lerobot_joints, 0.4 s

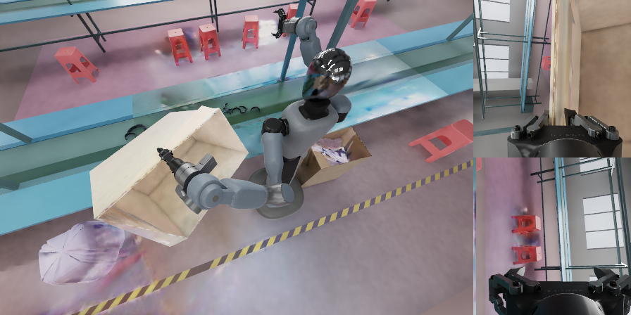R joints 20 72 1 92 -57 -30 -80, 704 -89 623, 94 19 -27, 28 -6 96, 103. L joints 150 -69 -165 -80 -34 -34 77, -48 728 621, 82 47 -33, -28 -17 -94, 19. Camera -431 550 1150, 44 -15 -89, -33 -95 0
{"right_j1.pos": 19.5, "right_j2.pos": 72.0, "right_j3.pos": 1.4, "right_j4.pos": 92.2, "right_j5.pos": -57.0, "right_j6.pos": -30.2, "right_j7.pos": -79.8, "right_grip.pos": 100, "left_j1.pos": 149.9, "left_j2.pos": -68.9, "left_j3.pos": -165.3, "left_j4.pos": -79.9, "left_j5.pos": -33.7, "left_j6.pos": -33.5, "left_j7.pos": 77.0, "left_grip.pos": 19}

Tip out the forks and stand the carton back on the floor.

{"right_j1.pos": 19.5, "right_j2.pos": 72.0, "right_j3.pos": 1.4, "right_j4.pos": 92.2, "right_j5.pos": -57.0, "right_j6.pos": -30.2, "right_j7.pos": -79.8, "right_grip.pos": 100, "left_j1.pos": 160.4, "left_j2.pos": -78.5, "left_j3.pos": -160.9, "left_j4.pos": -70.6, "left_j5.pos": -34.0, "left_j6.pos": -31.9, "left_j7.pos": 77.0, "left_grip.pos": 0}
